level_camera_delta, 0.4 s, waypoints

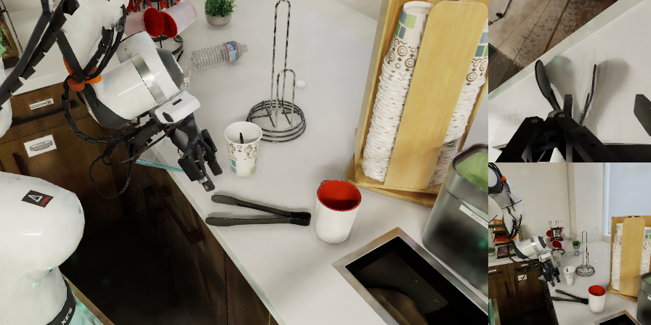R -70 708 747, 45 85 -28, 20 20 96, 65. Camera 768, 0 66 75, 100 0 0

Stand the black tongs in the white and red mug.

R500497497500498500501
